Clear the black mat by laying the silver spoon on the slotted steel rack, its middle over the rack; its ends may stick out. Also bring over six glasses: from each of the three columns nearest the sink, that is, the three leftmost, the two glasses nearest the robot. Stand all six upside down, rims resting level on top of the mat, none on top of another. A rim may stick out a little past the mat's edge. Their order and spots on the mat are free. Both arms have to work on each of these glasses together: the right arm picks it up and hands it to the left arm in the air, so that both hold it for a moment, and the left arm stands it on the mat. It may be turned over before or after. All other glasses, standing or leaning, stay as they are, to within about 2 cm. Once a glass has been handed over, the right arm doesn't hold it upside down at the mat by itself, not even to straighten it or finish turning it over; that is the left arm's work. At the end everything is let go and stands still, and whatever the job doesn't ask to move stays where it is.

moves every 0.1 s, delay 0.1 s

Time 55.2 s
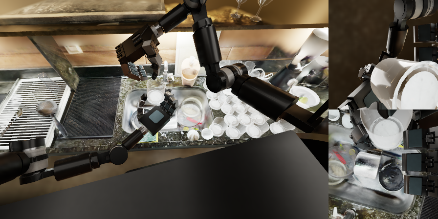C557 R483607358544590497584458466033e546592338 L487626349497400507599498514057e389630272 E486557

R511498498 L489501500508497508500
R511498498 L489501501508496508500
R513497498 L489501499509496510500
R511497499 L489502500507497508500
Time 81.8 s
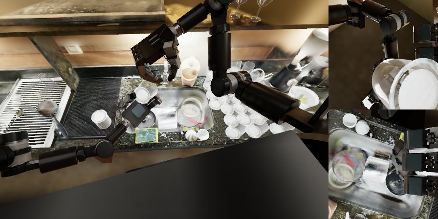C557 R502604353543590500586459469034e555598338 L476627352540412475589531534057e378623276 E486557

R513503497500499500500 L489501505505497509500
R513504497 L489501504505497510500
R512505497500499500500 L488501504506496511500
R512505498 L488501504505496510500
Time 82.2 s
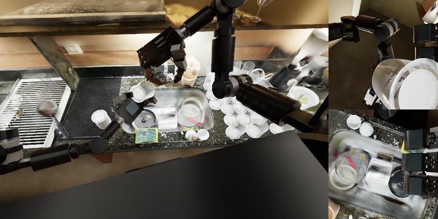C557 R507606352543590500586460470034e557601338 L471628353556423469581542542057e372621277 E486557

R512506498500499500500 L489501504505497510500
R511507497 L489501505505497510500
R511507497500499500500 L489501505505496510500
R511507497 L489502504505496510500
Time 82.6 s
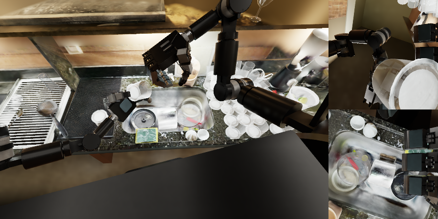C557 R512609351543590501587460471034e559604337 L467628355569436466571550550057e366618278 E486557

R511507497500499500500 L489502504504497510500
R511507498 L489501504504497510500
R511507498501499500500 L489501504504497510500
R512507497e513509501 L489501504504496511500
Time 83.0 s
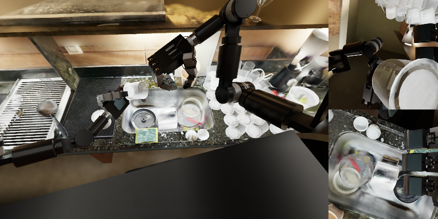C557 R517612350543590502587460472034e562607336 L463629356580451466559557557057e361615278 E486557

R511507497500499500500e514509501 L489501504504496511500
R512507498 L489501504504497510500
R511507497500499500500 L489502504504497511500
R511507497 L489502504503497511500
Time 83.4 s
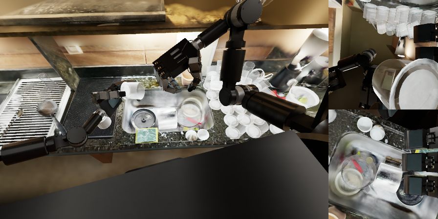C557 R522615349542590503587460473034e567611336 L459630358589469467545562564057e356611279 E486557

R511507497500499500500 L489502504503497510500
R511507498e515508501 L489502504503496511500
R511507498500499500500e518508501 L490502504503496511500
R512507498 L489501505503497510500
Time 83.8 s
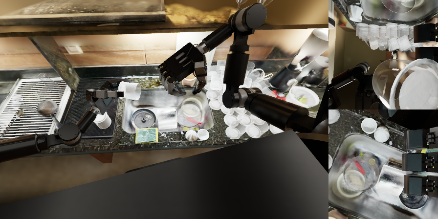C557 R527618348542590504588460474034e571614335 L455632359595487471531566569057e351607280 E486557

R511507497500499500500 L488503505502497511500
R511507497 L488503504502497511500
R511507497500499500500 L488502504502497511500
R511507498500498500500e518507499 L488503505502497511500
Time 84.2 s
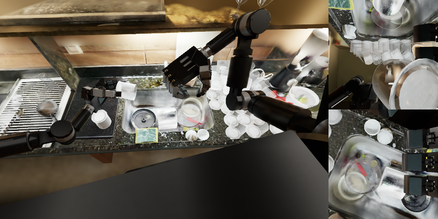C557 R532621346542591504588460475034e575617334 L450633361597505474516567573057e347603280 E486557

R511507498e520507500 L488503505502497511500e492494498
R512507498 L488503504502497511500e493494498
R512507497501499501500 L488503504502497510500
R511507497 L489503504502497511500
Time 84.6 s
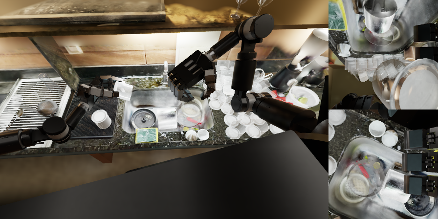C557 R537624345542591506589460477034e582619334 L445635363595524479500566575057e344599280 E486557

R511507497 L489503504501497511500
R511507497500499500500e518505498 L488503504501497511500
R511507497e520505499 L488503504501497511500
R512507498 L489503504501497511500
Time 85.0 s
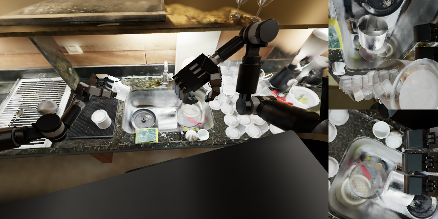C557 R542627344541591507589461478034e587622332 L440637364590541484485563577057e342596281 E486557

R511507498500499500500 L489503504501497512500
R511507497 L489503505501497511500
R511507497 L489503504500497511500
R511508497500499500500e518504497 L489503504500498512500
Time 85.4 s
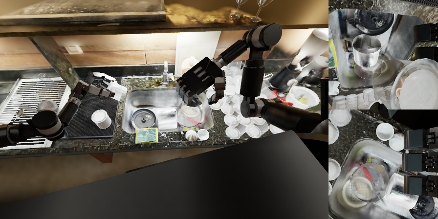C557 R546631343541591507590461478034e592624330 L435639366581557488471557577057e341592282 E486557

R511507498e519503497 L490502504500498511500e498500498
R512507498500499500500 L489503504500497511500e499503497
R511507497 L489504504500497511500
R511507497500499500500 L490504504500497511500
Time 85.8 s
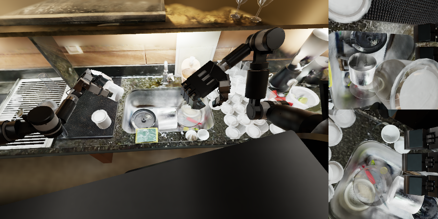C557 R551634342541591508590461480034e598626328 L430641368569572491458550575057e341591283 E486557

R511507497 L490503504500497511500
R511507497500499500500 L490503504499498512500
R511507497e518501496 L490504504499498511500e502504500
R512507497e519501496 L490504504499498511500e503508499
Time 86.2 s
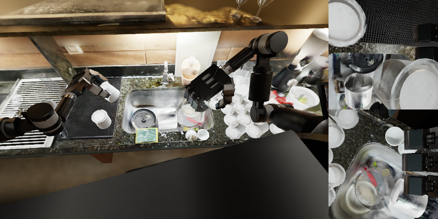C557 R556637341540591509590462481034e603627326 L424643370554584493446541573057e342590285 E486557

R512507498500499500500 L490506503499497511500
R511507497 L491505503499497511500
R511506497500499500500 L492506504498498512500
R512507497 L492507504498498512500
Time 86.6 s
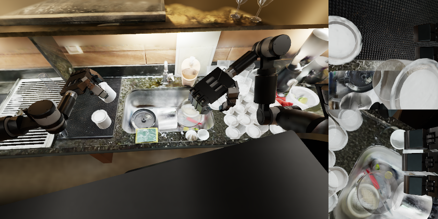C557 R560640340540591510591462482034e609628323 L420646371538592493437532570057e344591286 E486557

R511507497500499500500 L492507503499498511500e508509502
R511507497e516500495 L493508503498498511500e509512501
R511507497500499500500e518499494 L493509502497497511500
R511507497 L494509502498498511500
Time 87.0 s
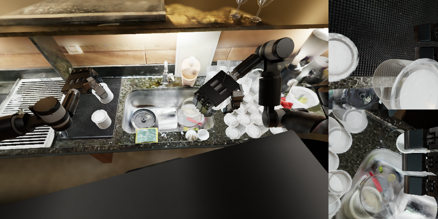C557 R566643338540591511591462483034e614629321 L416649372521597491430521568057e348593288 E486557

R512507497500499500500 L496509503499499507500
R512507498 L496510502
R511507497 L495511502e500510494
R511507497500499500500 L494511502500500502500e500510494
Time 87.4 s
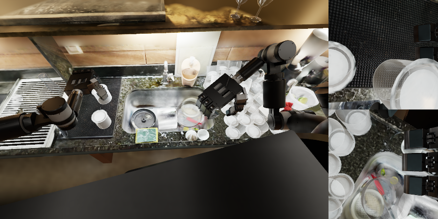C557 R570647337540591512591462484034e619629318 L414653373513599490427516566057e351595289 E486557

R511507497 L496512501
R511507497 L497512501
R511507497e515498493 L498513500
R511507497e516497493 L498513501
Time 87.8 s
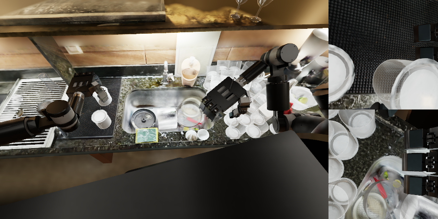C557 R575650336539591513591462485034e623629315 L412658374511599490426515566057e352598287 E486557

R511507497500499500500 L497512501
R511508497 L498511500
R510507498 L500512500
R509507498 L500511500
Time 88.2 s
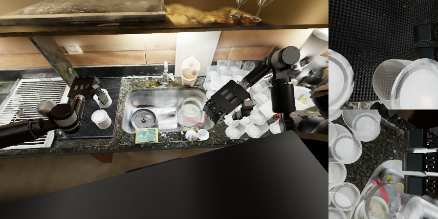C557 R579653335539591513592463486034e628629312 L411664374511599490426515566057e352600286 E486557

R509506498 L500510500
R508505498 L500509500
R507505498 L500508499
R505504498 L500506499
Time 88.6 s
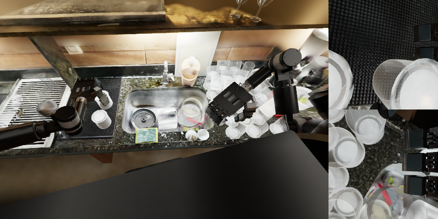C557 R583656334539591513592463486034e630629310 L411668374511599490426515566057e354602286 E486557

R505503499 L500506500
R505504499e509497496 L501506500
R504504499e509497496 L501505500
R504503499 L500505500
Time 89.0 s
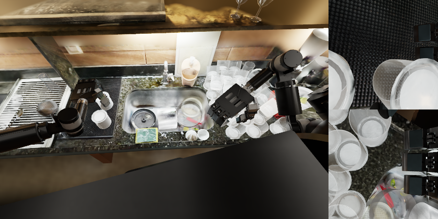C557 R586658334539591514592462486034e633628308 L411670374511599490426515566057e354603285 E486557

R504502499 L500505500
R504502499 L501504500
R503502499 L501503500
R502502499 L500503500
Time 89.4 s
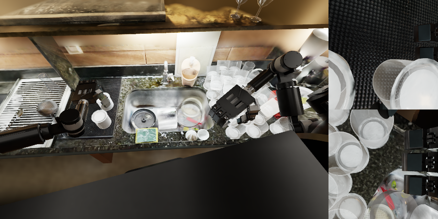C557 R587659333539591513592462487034e634628307 L411672374511599490426515566057e355604285 E486557

R502502499 L500503500
R502501499 L500503500
R502501500 L500502500
R502501500 L500502500
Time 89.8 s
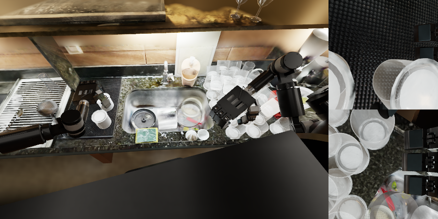C557 R588660333539591513592462487034e635628306 L411673374511599490426515566057e356605285 E486557

R502501499 L500502500
R502501499 L500502499
R502501500 L501502500
R502502500 L501502500
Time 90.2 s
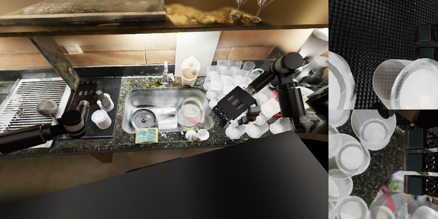C557 R588660333539591513592463487034e635627306 L411674374511599490426515566057e356605285 E486557

R502502500 L500502500
R502501499 L500502500
R502501499 L500502500
R502501500 L500502500
